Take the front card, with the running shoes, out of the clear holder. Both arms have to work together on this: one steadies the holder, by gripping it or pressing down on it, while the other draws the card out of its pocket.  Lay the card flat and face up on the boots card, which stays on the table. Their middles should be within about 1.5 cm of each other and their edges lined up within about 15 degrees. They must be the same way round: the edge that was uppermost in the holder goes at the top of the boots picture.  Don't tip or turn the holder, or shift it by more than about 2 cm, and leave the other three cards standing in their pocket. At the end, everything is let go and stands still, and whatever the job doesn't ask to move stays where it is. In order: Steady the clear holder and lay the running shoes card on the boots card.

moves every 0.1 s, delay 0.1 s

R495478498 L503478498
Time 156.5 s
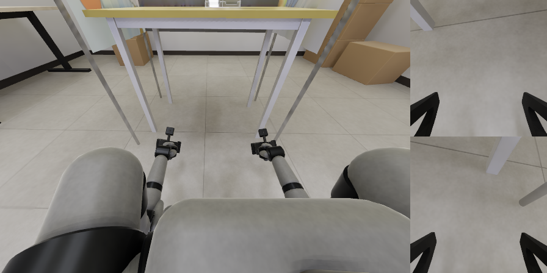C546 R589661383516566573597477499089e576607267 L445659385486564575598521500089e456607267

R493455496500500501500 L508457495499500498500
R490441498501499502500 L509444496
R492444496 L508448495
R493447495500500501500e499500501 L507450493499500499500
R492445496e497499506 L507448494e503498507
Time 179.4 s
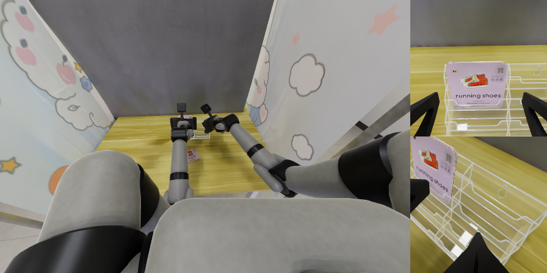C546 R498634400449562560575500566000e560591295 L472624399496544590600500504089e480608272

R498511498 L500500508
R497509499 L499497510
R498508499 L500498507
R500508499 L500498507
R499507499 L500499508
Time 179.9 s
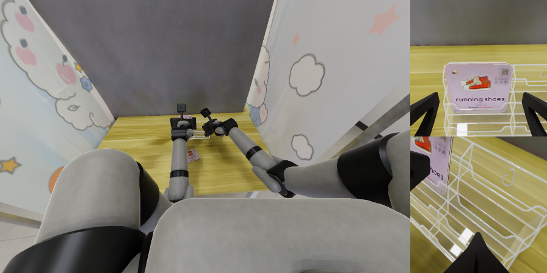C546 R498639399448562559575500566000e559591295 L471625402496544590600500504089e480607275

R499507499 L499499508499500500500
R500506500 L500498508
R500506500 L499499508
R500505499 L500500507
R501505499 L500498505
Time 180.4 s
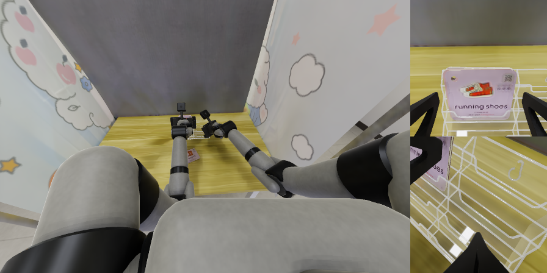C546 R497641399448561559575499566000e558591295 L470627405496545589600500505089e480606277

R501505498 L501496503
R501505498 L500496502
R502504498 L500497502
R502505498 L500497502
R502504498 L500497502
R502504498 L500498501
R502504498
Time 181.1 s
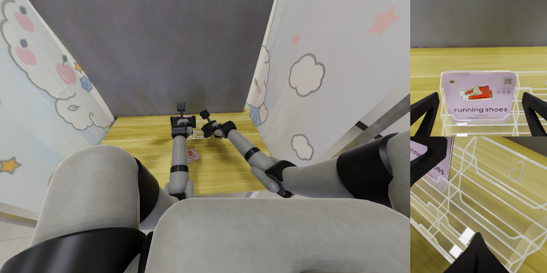C546 R496641399448561560575499566000e558591295 L470626405496545589600500504089e479606278

R501503498
R501503498
R501503498
R501503498
R501503498 L500499502
R501503498 L500500504
R500502498 L500500505
R500502498 L500499504
R500502499 L500499504
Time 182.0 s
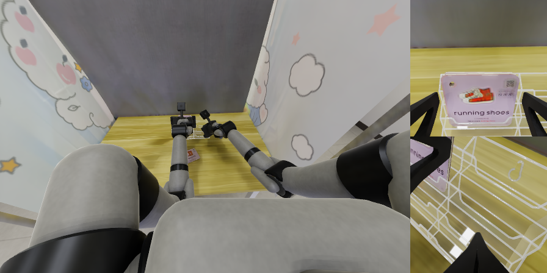C546 R496641399448561560575500566000e557591295 L470627407496545589600500504089e479605279

R500503498 L500499505501499499500
R501503498 L501499503
R501502498 L502498501
R501502498 L501498500
R501502499 L501498500
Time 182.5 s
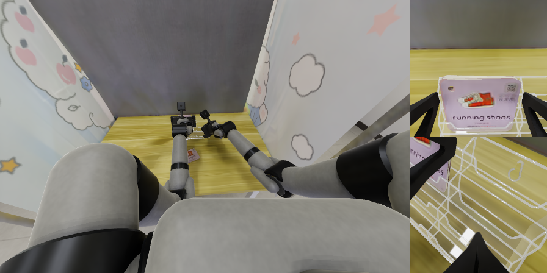C546 R496641400448561560575500566000e557591295 L470627408496544590600499505089e480604280

R501502499 L501498500
R500502498
R501502498
R501502498
R501502499 L500499500500500500495
R501502499 L500499500500500500495
R501502498 L500499500500500500495
R501502498 L500499500500500500495
R501502499 L500499500500500500495
R501502499
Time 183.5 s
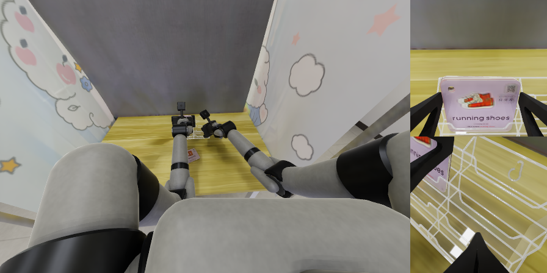C546 R496641400448561560575500566000e557591295 L470627408496544590600499505079e480604280

R501502498
R501502498
R501502499
R501502499 L499500500500500500495
R501502498 L500499500500500500495
R501502498 L500499500500500500495
R501502499 L500499500500500500495
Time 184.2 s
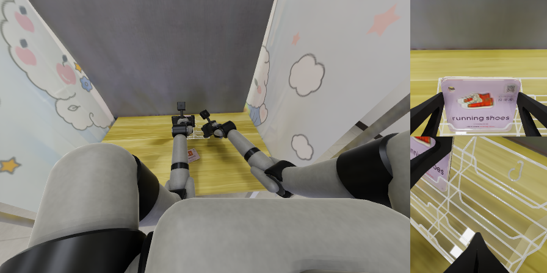C546 R496641400448561560575500566000e557591295 L470627408496544590600499505078e480604280

R501502499 L500499500500500500495
R501502498 L500497500500500500508
R501502498 L500495501
R501502499 L500495502
R501502499 L499492503
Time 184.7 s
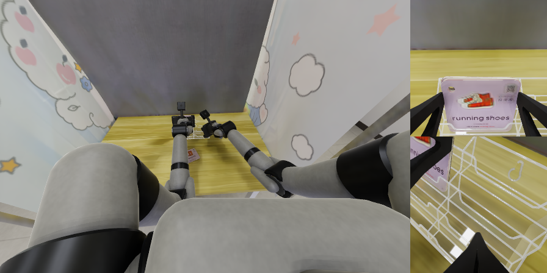C546 R496641400448561560575500566000e557591295 L470626408496544590600499505078e480604280

R501502498 L500494502
R501502498 L501497501
R501502499
R501502499
R501502498
R501502498
R501502499
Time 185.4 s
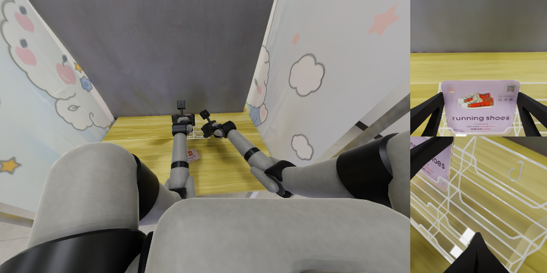C546 R496641400448561560575500566000e557591295 L470625409496544590600499505078e480604281

R501502499
R501502498
R501502498
R501502499 L500495501
R501502499 L499491503
R501502498 L499486505
R501502498 L499483507
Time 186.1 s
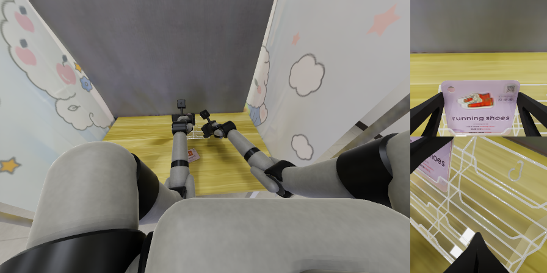C546 R496641400448561560575500566000e557591295 L470623410496545589600499505078e480603282

R501502498 L499483507
R501502499 L499483506
R501502499 L500488493495498499500
R501502498 L500492481491496498500
R501497500 L502497475489495498500
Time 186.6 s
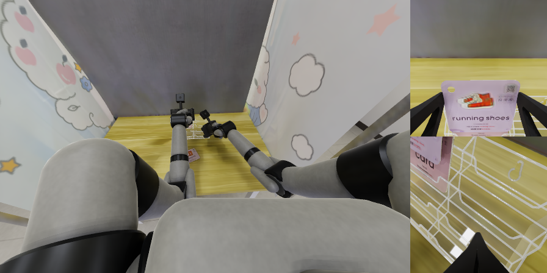C546 R496641400448561560575500566000e557591295 L469615408494550586600498508078e481601285

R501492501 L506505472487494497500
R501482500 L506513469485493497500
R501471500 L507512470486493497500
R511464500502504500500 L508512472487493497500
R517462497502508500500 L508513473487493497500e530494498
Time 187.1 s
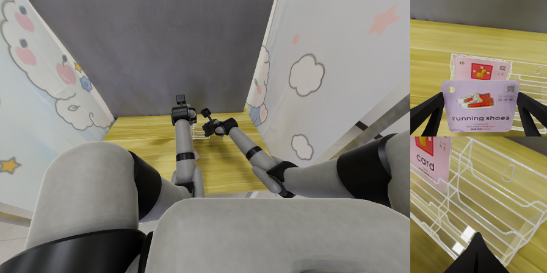C546 R498636398449563558576501565000e559592294 L472618396488568573598497519078e487601284

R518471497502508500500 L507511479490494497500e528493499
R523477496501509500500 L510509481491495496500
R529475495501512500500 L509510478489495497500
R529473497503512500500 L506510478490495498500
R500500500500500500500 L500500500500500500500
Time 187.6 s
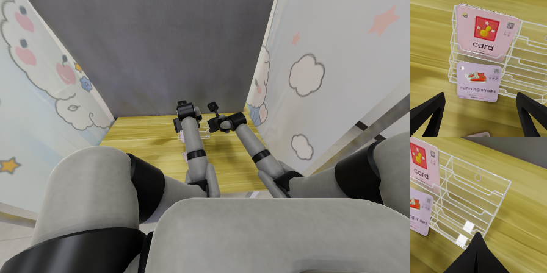C546 R510624394460563567586501551000e563596288 L476624384484582556595498530076e498598284

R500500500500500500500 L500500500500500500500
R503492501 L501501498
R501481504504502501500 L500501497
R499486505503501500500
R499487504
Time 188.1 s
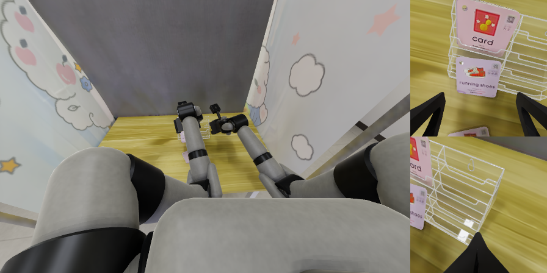C546 R510628393460565565586502551000e564598287 L476623384484581556595498530076e499598284

R498487504 L500502499
R499487505 L500502499
R499490503
R498492502
R499495501
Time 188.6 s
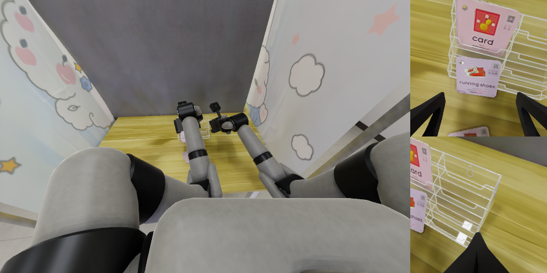C546 R510625394461564566586501550000e564597287 L476623384484581556595498530076e499598284

R500497501
hold
hold
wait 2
L496509504501503499514
L493518508502506497508
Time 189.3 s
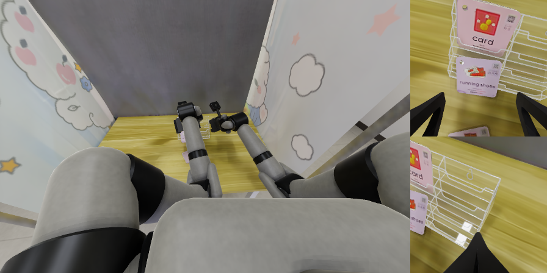C546 R510625394461563567586501550000e564597287 L476624384485581556596497529081e498598284

L491522510502507498509
L492517510502506499505
L497505510503504499500
L497502509502503499500
L499505508502504498500
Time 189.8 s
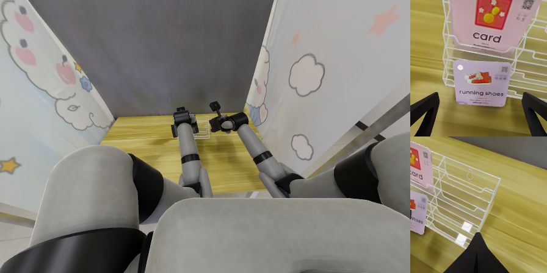C546 R510625394461563567586501550000e564597287 L473634387493581558597493522088e492601283

L497506508502503499500
L497504506e498498501
L500502507501502499500
L500501507
L500502507502502499500
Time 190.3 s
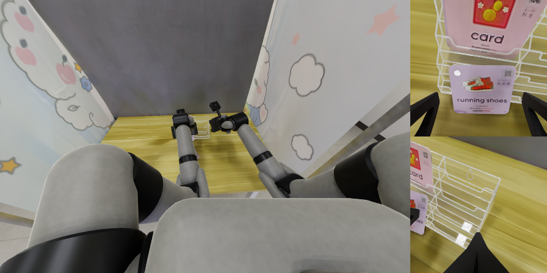C546 R510625394461563567586501550000e564597287 L473638389496581559598492518088e490601284

L500502507502502499500
L499500506
L499498504
L499495504
L499496504
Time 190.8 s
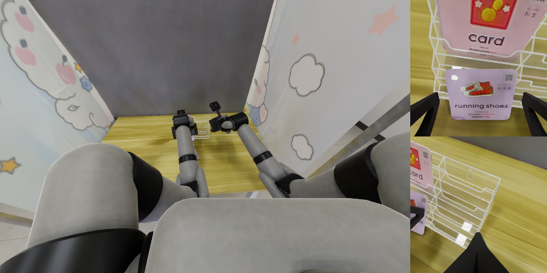C546 R510625394461563567586501550000e564597287 L473639390497580559598491517088e490601284

L500496503
L500496503
L499497502
L499497502
L500498501
hold
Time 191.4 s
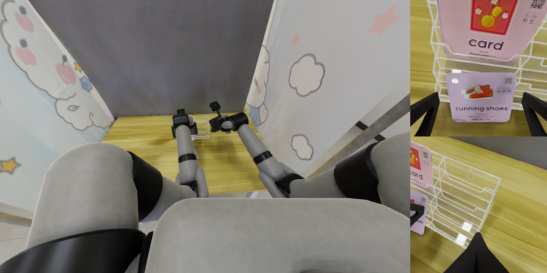C546 R510625394461563567586501550000e564597287 L472638391497580560598491517088e489600285

hold
L501503501
L501506501
L501506500
L502504501
L502506501
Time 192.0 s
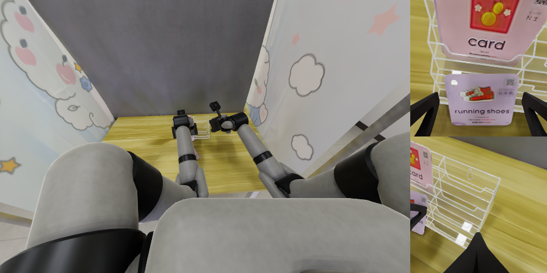C546 R510625394461563567586501550000e564597287 L473641392497580560598492517088e489600285

L501506502
L501504502
L501500502
hold
hold
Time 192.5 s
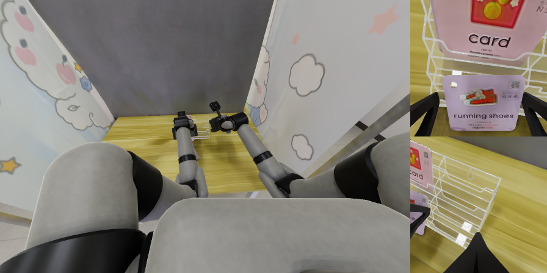C546 R510625394461563567586501550000e564597287 L472643392496580560598492517088e489600285

hold
L502499501500500500496
L503499501
L502499500500500500495
L502499500500500500495
L502499500500500500495
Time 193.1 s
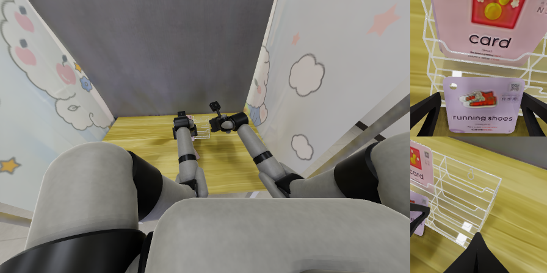C546 R510625394461563567586501550000e564597287 L472643392496580560598492516082e489600285

L502499500500500500495
hold
hold
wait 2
L500499500500500500495
L500499500500500500495
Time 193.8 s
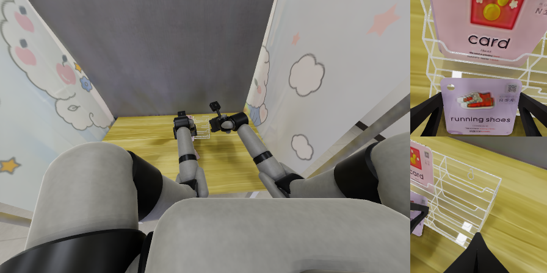C546 R510625394461563567586501550000e564597287 L473643393496580560598492517078e489600285

L500499500500500500495
L500499500500500500508
hold
hold
hold
